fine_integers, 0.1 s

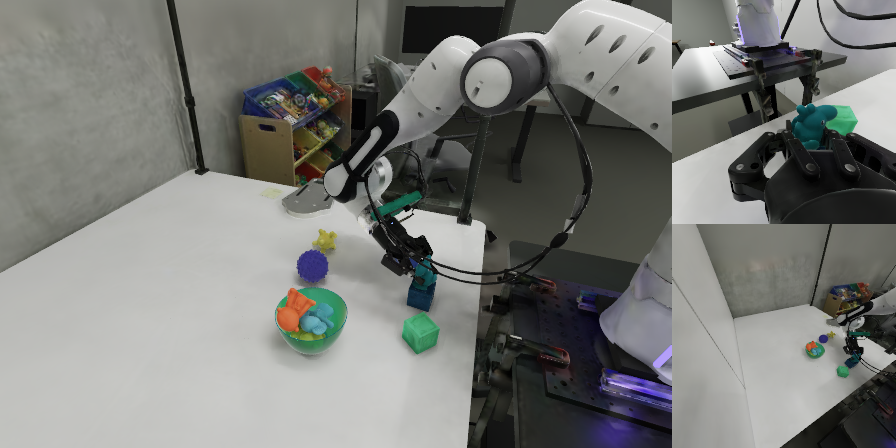R 380 -112 87, -79 50 -36, 55 83 -4, 42. Camera 355 572 641, 29 -79 -53, -94 -35 0
37982,-11159,8717,-5883,-18584,-3441,4243

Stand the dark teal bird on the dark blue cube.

38192,-11380,7258,-5915,-18779,-3340,297
